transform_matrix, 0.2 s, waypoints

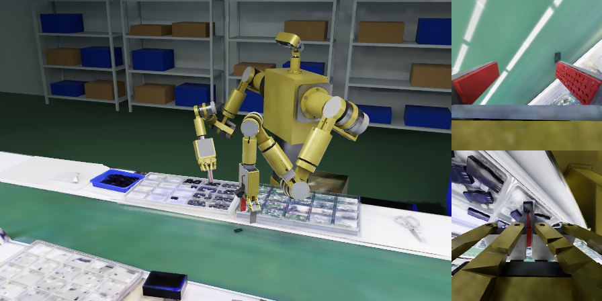R 379 -92 42, -3 49 -87, -100 -6 0, 0. L 408 429 113, 0 -1 -100, -1 -100 1, 83. Camera 958 1672 870, -33 -88 -34, -94 35 0
right matrix: 0.053 -0.998 -0.033 0.379 -0.867 -0.062 0.494 -0.092 -0.495 0.003 -0.869 0.042; gripper: 0.000
left matrix: 1.000 -0.007 -0.001 0.408 -0.007 -1.000 -0.009 0.429 -0.001 0.009 -1.000 0.113; gripper: 0.083

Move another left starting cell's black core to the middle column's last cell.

right matrix: 0.002 -1.000 -0.004 0.379 -0.869 -0.004 0.494 -0.093 -0.494 0.002 -0.869 0.041
left matrix: 1.000 -0.008 -0.001 0.408 -0.008 -1.000 -0.008 0.429 -0.001 0.008 -1.000 0.113
